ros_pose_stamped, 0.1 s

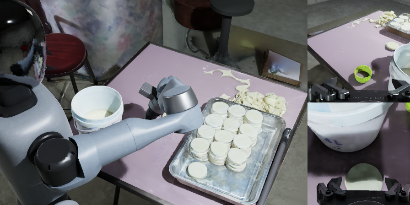R 455 83 36, -21 38 -90, 88 47 0, 83. L 302 441 248, 75 -33 -57, -40 -92 0, 103. Camera -224 -858 1243, 46 58 -67, 78 -63 0
right_pose: {position: {x: 0.4551, y: 0.0830, z: 0.0359}, orientation: {x: -0.501, y: -0.836, z: -0.115, w: 0.193}}
right_gripper: {position: 0.0831}
left_pose: {position: {x: 0.3019, y: 0.4408, z: 0.2482}, orientation: {x: 0.867, y: -0.181, z: 0.454, w: 0.095}}
left_gripper: {position: 0.1032}

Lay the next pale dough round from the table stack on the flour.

right_pose: {position: {x: 0.4566, y: 0.0830, z: 0.0317}, orientation: {x: -0.502, y: -0.836, z: -0.116, w: 0.192}}
right_gripper: {position: 0.0837}
